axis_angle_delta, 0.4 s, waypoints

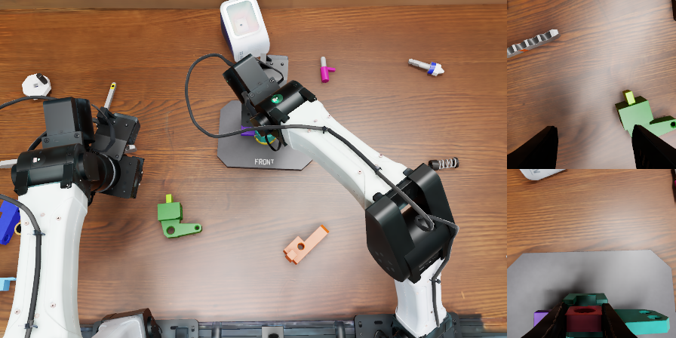R 442 6 107, 51 -3 -86, -8 -100 -1, 23. L 287 268 166, 29 -7 -95, -25 -97 0, 50. Camera 49 44 896, 31 -1 -95, -2 -100 0

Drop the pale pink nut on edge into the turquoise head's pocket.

right position: 0.0 -0.1 -0.3; rotation: -0.34 0.69 0.64 1.1; gripper: 0.0
left position: 0.0 0.0 0.0; rotation: -0.28 0.25 -0.93 0.4; gripper: 5.0
